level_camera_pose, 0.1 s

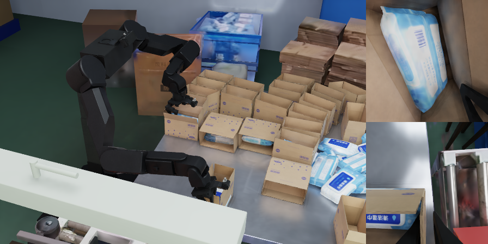R 106 1149 1136, 34 93 -15, -40 0 -92, 14. L -15 1155 1753, 6 100 -5, -59 0 -81, 97. Camera 1253, 0 56 83, 100 0 0
R527787534534593485460500408014 L496789688506600495441500419097

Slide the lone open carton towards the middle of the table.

R528787536534593486462500408004 L495789684508600495440501420100
